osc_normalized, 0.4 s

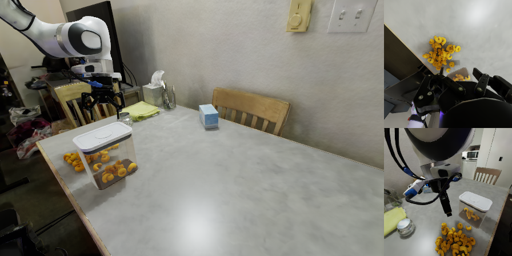R 529 278 144, -19 -12 -98, 82 -56 -9, 88. Camera 282 -429 440, 63 62 -46, 68 -73 -4

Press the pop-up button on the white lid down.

[0.001, -0.001, 0.000, -0.008, 0.003, 0.000, -0.99]
